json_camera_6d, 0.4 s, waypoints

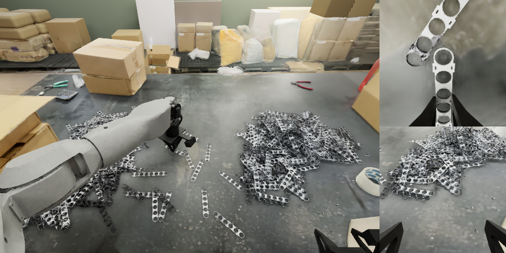R 371 272 473, 2 -31 95, 100 -1 -2, 89. L -73 96 832, 0 77 64, -54 54 -65, 17. Base. Camera 637, -1 -77 -64
{"right": {"position": [0.371, 0.272, 0.473], "rotation": [-0.017, -0.950, -0.312, 1.000, -0.010, -0.024], "gripper": 0.089}, "left": {"position": [-0.073, 0.096, 0.832], "rotation": [0.842, 0.347, -0.413, -0.540, 0.536, -0.649], "gripper": 0.017}, "base": [0.000, 0.000, 0.000]}

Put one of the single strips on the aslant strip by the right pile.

{"right": {"position": [0.371, 0.272, 0.474], "rotation": [-0.018, -0.950, -0.312, 1.000, -0.011, -0.023], "gripper": 0.089}, "left": {"position": [0.043, 0.145, 0.735], "rotation": [0.749, 0.424, -0.510, -0.663, 0.483, -0.572], "gripper": 0.013}, "base": [0.000, 0.000, 0.000]}
